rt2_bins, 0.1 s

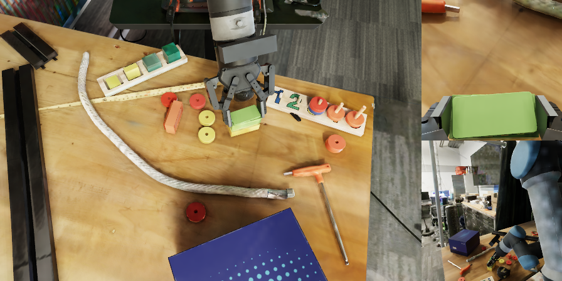R 456 52 49, 56 18 -81, 31 -95 0, 60. Camera 774 -14 559, -45 0 -89, -1 100 0

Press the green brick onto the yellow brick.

0 128 128 127 128 128 128 194
